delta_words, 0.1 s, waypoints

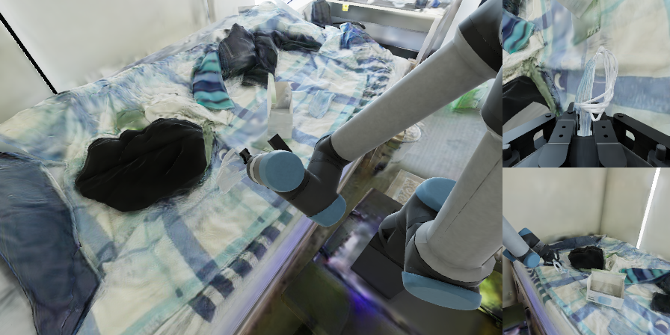R -17 570 484, -22 73 65, 62 61 -48, 9. Camera 747, -3 76 65, 100 4 0

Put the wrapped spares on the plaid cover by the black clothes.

R right 2 down 11 near 1 tipaway 0 close 9
